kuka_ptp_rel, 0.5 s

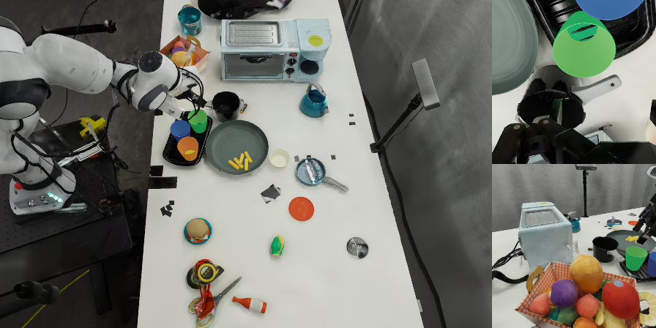R joints -42 21 47 -138 -25 173 -10, 565 118 156, 32 21 -92, -58 81 -1, 88. Camera 447 -711 1207, 17 42 -89, 93 -36 1

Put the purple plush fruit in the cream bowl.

PTP_REL {A1 4.53, A2 0.76, A3 4.91, A4 10.21, A5 -0.11, A6 -17.61, A7 -6.83}
